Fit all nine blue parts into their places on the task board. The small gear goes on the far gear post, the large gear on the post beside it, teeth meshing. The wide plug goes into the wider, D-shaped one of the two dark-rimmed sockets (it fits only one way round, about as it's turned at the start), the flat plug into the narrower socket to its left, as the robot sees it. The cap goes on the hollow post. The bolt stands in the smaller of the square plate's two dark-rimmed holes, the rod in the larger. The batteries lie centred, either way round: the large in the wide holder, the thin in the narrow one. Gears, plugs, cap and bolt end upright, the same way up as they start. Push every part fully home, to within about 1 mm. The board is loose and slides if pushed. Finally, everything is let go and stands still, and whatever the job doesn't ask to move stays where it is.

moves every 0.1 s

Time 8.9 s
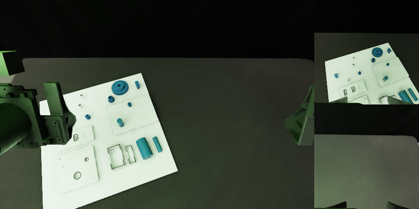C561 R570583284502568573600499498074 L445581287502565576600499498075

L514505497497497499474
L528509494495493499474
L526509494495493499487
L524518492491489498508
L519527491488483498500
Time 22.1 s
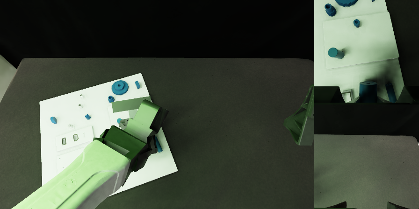C561 R570583284502568573600499498074 L484633287492587548599501517029

L486450494497495499490
L473457488496492498490
L465473482495491498490
L463491475492491499490
L475501477492494500490
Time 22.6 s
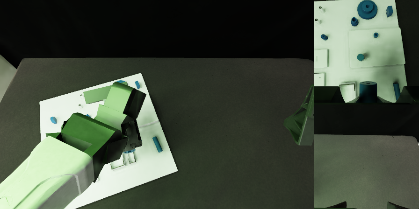C561 R570583284502568573600499498074 L474620286489588545597498526029

L482508479493496500490
L487510483495497499490
L487509485497497499490
L487506490499497499490
L491502494
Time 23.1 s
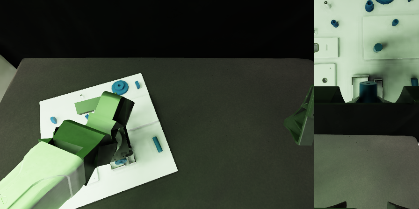C561 R570583284502568573600499498074 L468626280487592538596502529029

L493500498502498498490
L494500499
L493501498
L493501497501499499490
L495499498
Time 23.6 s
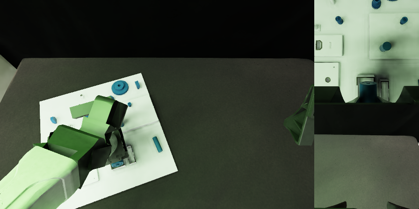C561 R570583284502568573600499498074 L466628279487592537595501532029

L497497500
L499497500
L499497499
L499497499
L499497499
L499497499
L499497500
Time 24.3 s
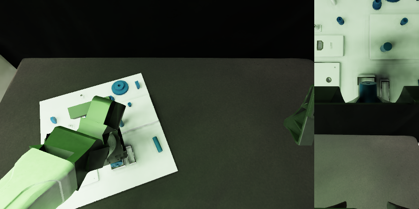C561 R570583284502568573600499498074 L465627279487592538595500532029

hold
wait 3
L499503499
L498506499
L498506499
L499506500
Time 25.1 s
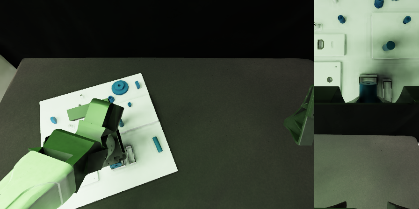C561 R570583284502568573600499498074 L464628278487592538595500532029

L501506502
L501505502
L501503502
L501502501
L501502501
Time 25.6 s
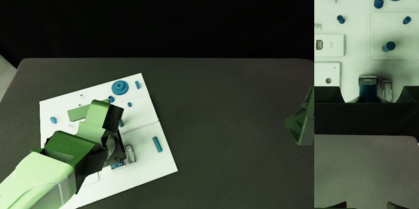C561 R570583284502568573600499498074 L464629279488591539595500532029

L500502500
L500502500
L500502500
L500502500
L500502500
L500502500
hold
hold
L500502500
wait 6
L500500502
L500501502
L499501503
L499501503502500500490
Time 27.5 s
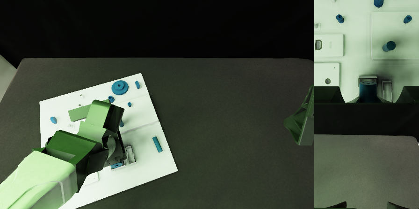C561 R570583284502568573600499498074 L464630279488592538595500531029

L499501503504500501490
L500504502506500502490
L499506499507500503490
L498506499508499504490
L500502501509499503490
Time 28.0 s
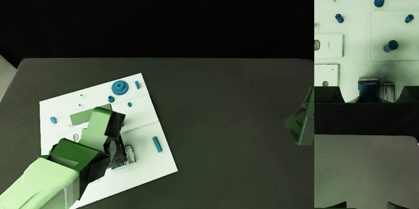C561 R570583284502568573600499498074 L464633279486589543595500531029

L500501500507499502490
L500501500505499502490
L500501500503499501490
hold
hold
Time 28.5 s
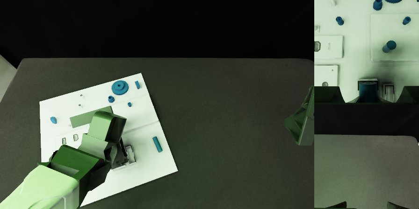C561 R570583284502568573600499498074 L464633279486588546595499531029

hold
hold
hold
hold
L499500499501499501518
L499500499501499501518
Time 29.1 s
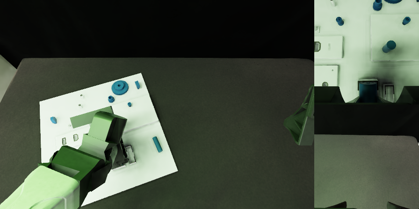C561 R570583284502568573600499498074 L465633279486587547595499530038

L499489499501499500518
L498479497
L506464499500498501500
L514450502501497500500
L529457505502496500500
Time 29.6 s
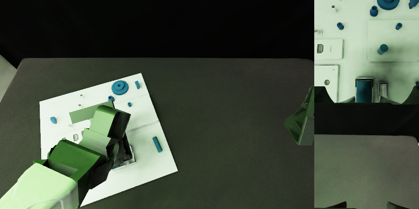C561 R570583284502568573600499498074 L468625281485587548595499531046

L537473502500495500500
L536491496497494501500
L534507495495493502500
L531514496495492502500
L530512499497493501500
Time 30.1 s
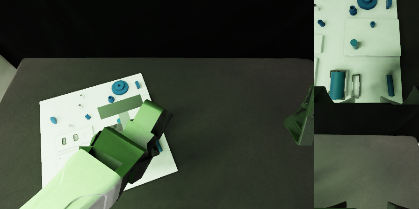C561 R570583284502568573600499498074 L484624281484587547594499534046

L521505502499494501500
L518502503500494500500
L515502504500495501500
L516503504500496501500
L515504502
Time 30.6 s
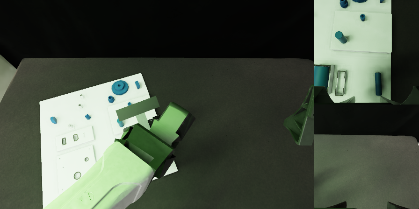C561 R570583284502568573600499498074 L492627282482587546593499537046

L512503501
L509501501
L508500502
L508500502
L509500502
